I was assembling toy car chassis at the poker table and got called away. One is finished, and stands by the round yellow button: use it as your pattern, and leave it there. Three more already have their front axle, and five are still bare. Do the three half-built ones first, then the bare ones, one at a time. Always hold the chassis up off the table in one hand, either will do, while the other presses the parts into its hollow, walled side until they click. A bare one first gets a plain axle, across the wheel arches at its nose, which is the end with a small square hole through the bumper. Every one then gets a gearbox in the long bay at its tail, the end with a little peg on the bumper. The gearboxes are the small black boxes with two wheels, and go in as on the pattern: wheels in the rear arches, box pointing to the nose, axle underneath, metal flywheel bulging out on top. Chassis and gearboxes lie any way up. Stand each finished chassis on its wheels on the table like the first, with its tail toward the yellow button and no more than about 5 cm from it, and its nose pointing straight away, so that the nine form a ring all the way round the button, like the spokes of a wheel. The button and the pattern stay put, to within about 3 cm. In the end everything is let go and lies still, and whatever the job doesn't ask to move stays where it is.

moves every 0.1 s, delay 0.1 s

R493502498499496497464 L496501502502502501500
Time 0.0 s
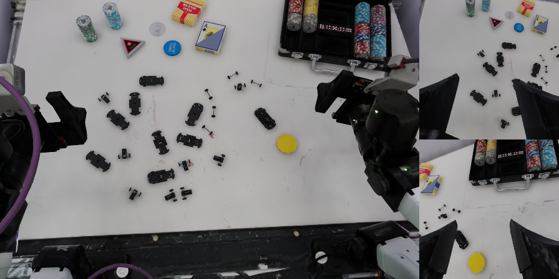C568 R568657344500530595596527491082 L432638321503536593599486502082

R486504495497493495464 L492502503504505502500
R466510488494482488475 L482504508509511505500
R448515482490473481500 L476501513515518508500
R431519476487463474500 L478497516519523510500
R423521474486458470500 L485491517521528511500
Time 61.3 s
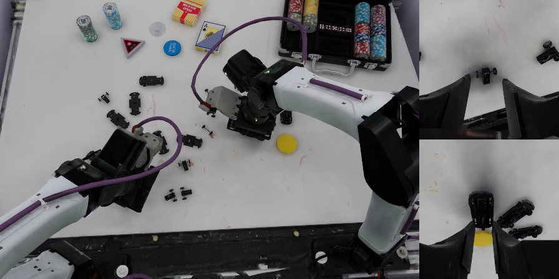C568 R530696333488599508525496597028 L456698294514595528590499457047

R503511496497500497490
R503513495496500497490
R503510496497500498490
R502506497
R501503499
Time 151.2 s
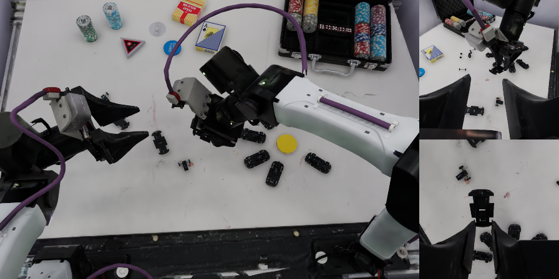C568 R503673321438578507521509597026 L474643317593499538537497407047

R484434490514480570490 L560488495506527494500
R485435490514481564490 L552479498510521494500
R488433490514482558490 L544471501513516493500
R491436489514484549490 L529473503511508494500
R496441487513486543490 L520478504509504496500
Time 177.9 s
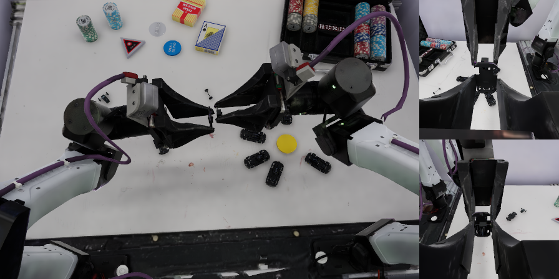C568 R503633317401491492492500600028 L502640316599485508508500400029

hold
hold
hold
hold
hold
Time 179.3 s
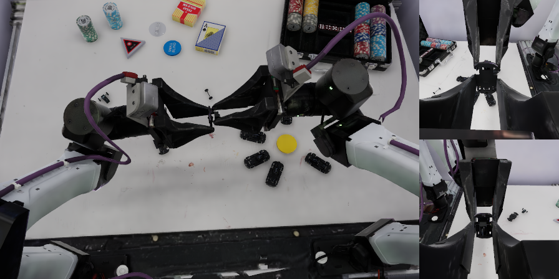C568 R501633316401491491492499600028 L502640316598484508508500400029

R487502500
R489503501 L500502501
R490503501 L500502501
R492503500 L500502501
R492503500 L500502501
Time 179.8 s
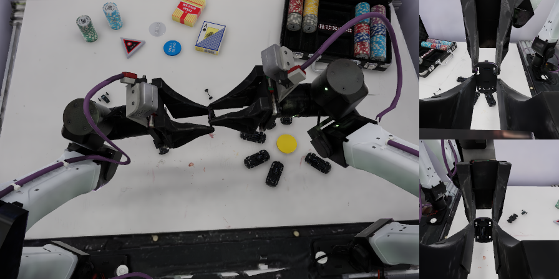C568 R499633316401491492492499600028 L501639316598484508508501400029

R493503500 L500502501
R493503501 L500502501
R493503500 L500502501
R494503500 L501502500
R494503499 L501502500
R494503499 L501502500
R494503499 L501502500500501500514
R494503499 L501502500500501500510
R494503499 L501502500500501500510
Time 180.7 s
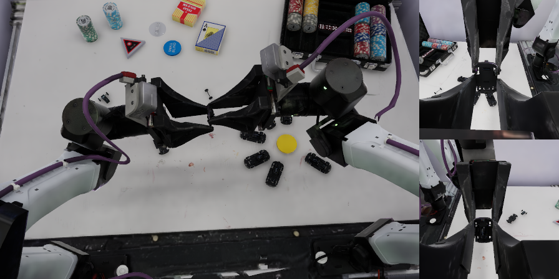C568 R498633315401491491491499600028 L501639317598484508508501400039

R497503502 L501502499
R499502503
R500500503
R500499502
R501498502 L500499499
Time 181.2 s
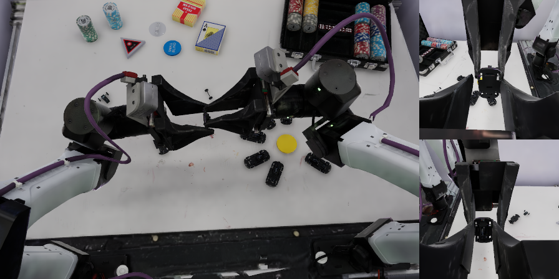C568 R497634316401491490491499600028 L501640317598484508508501400039

R508499502500502500490 L493500498
R516501503499502499490 L486501498
R529510502494507493490 L472502497499499504500
R541520500489512487490 L459505495498497507500
R549535495482518477490 L463508492496497509500
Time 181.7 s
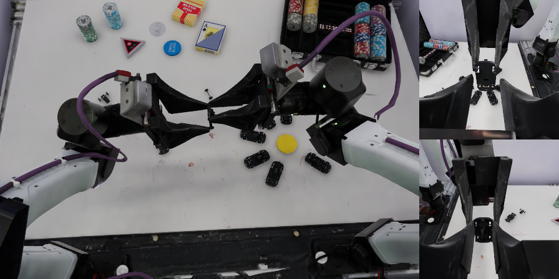C568 R502634318400493497497500600028 L496638318598485510510502401039

R552552492475523470490 L474511489495498510500
R555575494466530462490 L488518490494500509500
R559590495459536456490 L493523494492500509500
R563596495456540452490 L494520498494499506500
R566593492457541450490 L495516498495499505500
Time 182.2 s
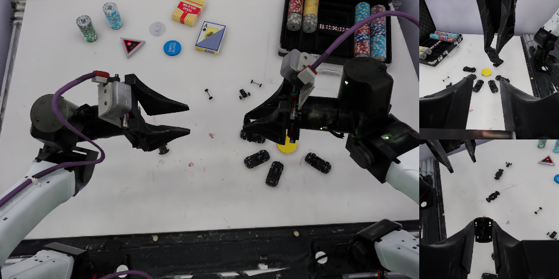C568 R520650319410534527535522591028 L491639316599492512512500401039

R568590489459541450490 L495510498498499503500
R568588486459541450490 L495508498
R565585485461540453490 L496505498
R562577485464540455490 L497505497
R551563486472534464490 L499506497
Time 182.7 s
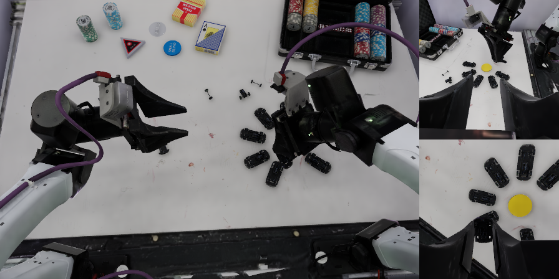C568 R541682318463588529583518552028 L489640316599494514514500401039

R541550488479528471490 L499505498
R528533490488519482490 L500503499
R518521492493512489490
R510510493497508495490
R507506493497505497490
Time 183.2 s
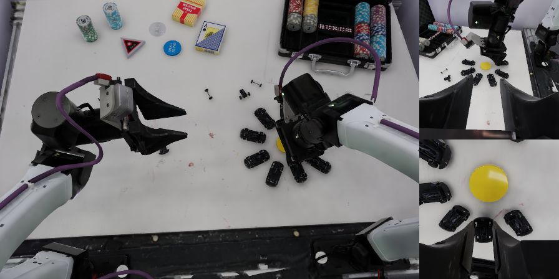C568 R550695317491598519595503532028 L489641315599495514514499401039

R506505491497504498490
R506505490497503498490
R505505490496503498490
R505505490496502498490
R505505490496502498490
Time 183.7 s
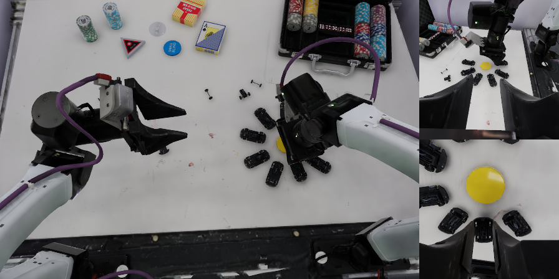C568 R550695317492598520596502529028 L489641315599495514514499401039

R505505490496501498490
R505505490496501498490
R504504492497500499490
R503506494497500498490
R502508495496500498490
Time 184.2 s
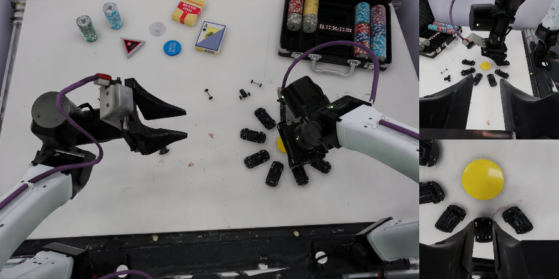C568 R551697315493598517596502528028 L489641315599495514514499401039

R502510496496500498490
R502510496496500498490
R501505498
hold
hold
